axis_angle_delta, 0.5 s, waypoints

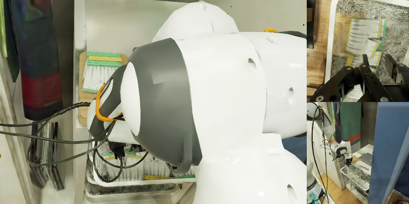R 435 25 18, 1 0 -100, 98 21 1, 33. Camera -10 184 885, 55 -22 -81, -9 -98 20

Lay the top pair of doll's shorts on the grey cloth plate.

position: 1.3 1.5 7.1; rotation: 0.00 0.01 1.00 40.8; gripper: 3.3
